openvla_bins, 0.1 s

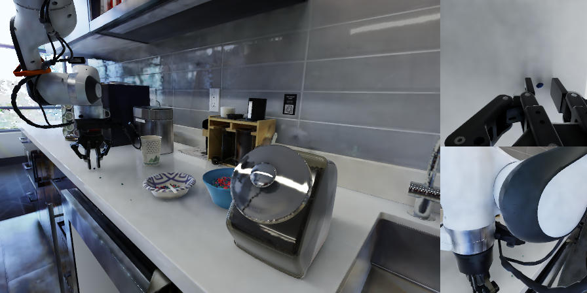R -466 67 829, -3 97 22, -74 13 -66, 26. Camera 280, 3 -98 -22

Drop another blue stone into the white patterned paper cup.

128 131 129 128 128 128 76
